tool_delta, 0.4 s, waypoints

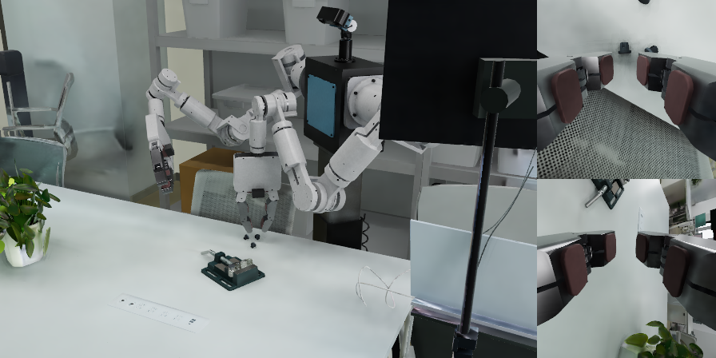R -346 691 1815, 20 51 -84, -24 -80 -55, 38. L -42 851 1832, -1 99 12, -99 0 -11, 41. Camera 885, 0 34 94, 100 0 0

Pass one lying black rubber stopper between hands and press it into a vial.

R498498498500500500499 L500497509500500500499
